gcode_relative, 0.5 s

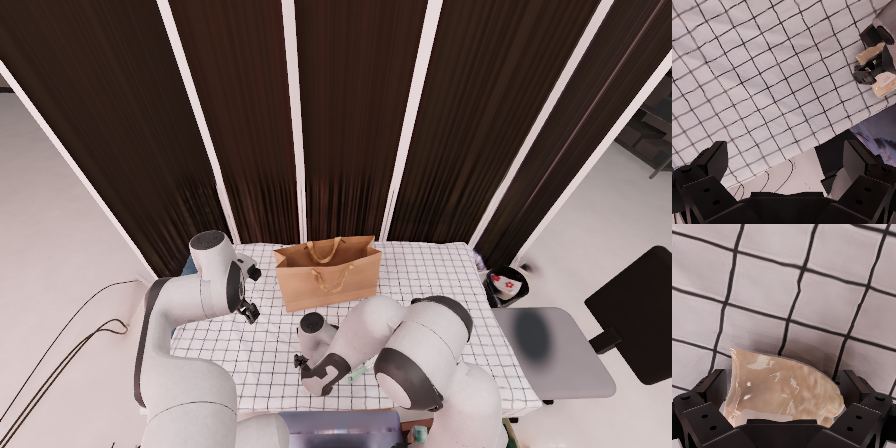R 300 92 15, 0 0 -100, 27 -96 0, 85. L 323 305 343, 0 1 -100, -46 -89 0, 85. Camera -77 41 1129, 70 -1 -71, 1 -100 3

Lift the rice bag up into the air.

T1 G91 G1 X0.9 Y0.9 Z1.6 A0.1 B-0.1 C0.0 S33.0
